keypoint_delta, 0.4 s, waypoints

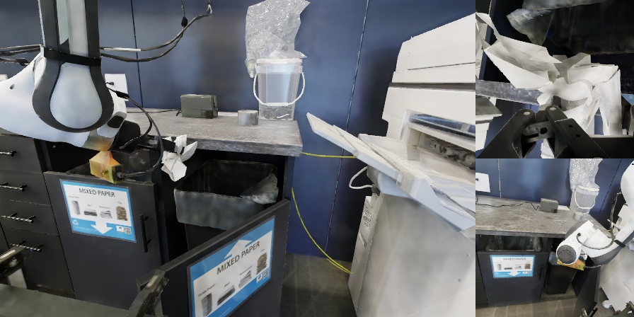R -170 180 614, 65 40 65, -74 12 66, 52. Camera 162, 1 31 95, 100 -2 0

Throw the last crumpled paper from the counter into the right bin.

R498587507468487540526475486
